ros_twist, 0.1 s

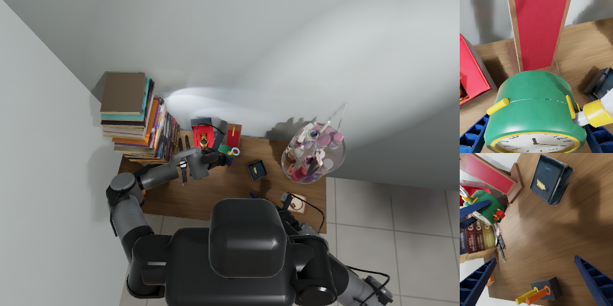R 226 -126 117, 62 47 -63, -33 -57 -75, 100. L 438 34 106, 42 -34 -84, -37 -91 18, 94. Camera 70 10 1239, 32 -1 -95, 1 -100 1

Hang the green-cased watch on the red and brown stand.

right_twist: {linear: {x: 0.000, y: 0.000, z: 0.000}, angular: {x: 0.00, y: 0.00, z: 0.00}}
right_gripper: {position: 0.101}
left_twist: {linear: {x: 0.029, y: -0.040, z: 0.014}, angular: {x: -0.87, y: 0.05, z: 1.18}}
left_gripper: {position: 0.082}
